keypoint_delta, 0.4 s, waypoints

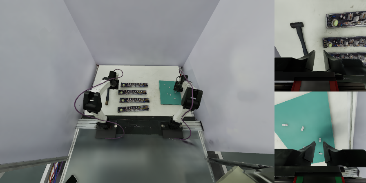R 422 911 546, 10 90 43, 95 4 -31, 26. L -242 862 544, -3 89 45, 100 5 -5, 31. Camera 967, -1 86 50, 100 1 0

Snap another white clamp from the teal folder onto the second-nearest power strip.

R506511509491506489499506485 L611505446479517447532521447
